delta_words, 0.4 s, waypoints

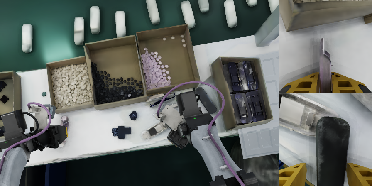R 133 1093 136, -11 99 6, 59 2 81, 44. L -252 1083 138, 50 79 36, 86 -50 -9, 9. Camera 1107, 0 97 24, 100 0 0

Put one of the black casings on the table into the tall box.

R left 1 down 1 away 6 tipaway 1 cw 1 close 1 L tipaway 0 close 9
